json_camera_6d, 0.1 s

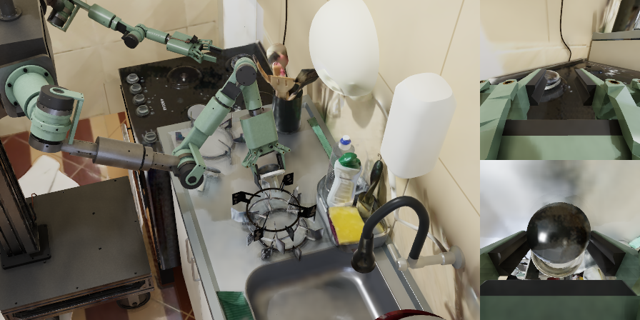R 90 42 1831, 23 90 36, 89 -35 29, 72. L -93 -416 2430, 93 32 -17, -36 69 -63, 41. Camera 1430, 0 -68 -74
{"right": {"position": [0.090, 0.042, 1.831], "rotation": [-0.390, -0.254, 0.885, 0.891, -0.345, 0.294], "gripper": 0.072}, "left": {"position": [-0.093, -0.416, 2.430], "rotation": [0.088, -0.645, -0.759, -0.356, 0.691, -0.629], "gripper": 0.041}}

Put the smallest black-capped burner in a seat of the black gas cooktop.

{"right": {"position": [0.059, -0.009, 1.832], "rotation": [-0.401, -0.396, 0.826, 0.887, -0.393, 0.242], "gripper": 0.055}, "left": {"position": [-0.109, -0.406, 2.372], "rotation": [0.100, -0.614, -0.783, -0.506, 0.646, -0.572], "gripper": 0.040}}
